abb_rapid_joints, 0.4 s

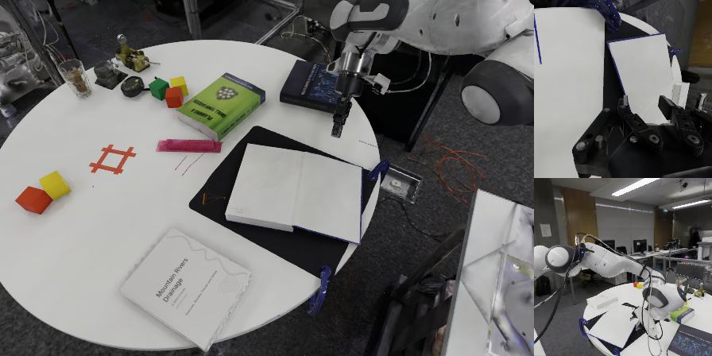R joints -16 57 -28 -72 50 82 -59, 570 -230 97, -13 69 -71, -5 71 70, 54. Camera 426 440 765, 29 -52 -80, -87 -49 0
MoveAbsJ [-16.3,57.5,-27.9,-71.6,50.0,82.3,-59.5], vmax, fine, tool0;
g_MoveTo 53.9;

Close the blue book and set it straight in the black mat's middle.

MoveAbsJ [-20.2,63.3,-25.8,-61.8,51.4,77.8,-56.0], vmax, fine, tool0;
g_MoveTo 53.6;
